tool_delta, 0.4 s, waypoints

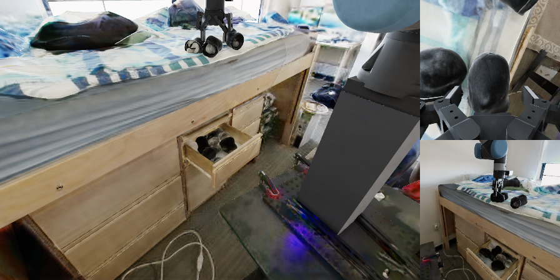R 18 161 908, 0 100 0, 91 0 -42, 85. Camera 168, 1 59 81, 100 -2 0

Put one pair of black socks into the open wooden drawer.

R501502522500500500496
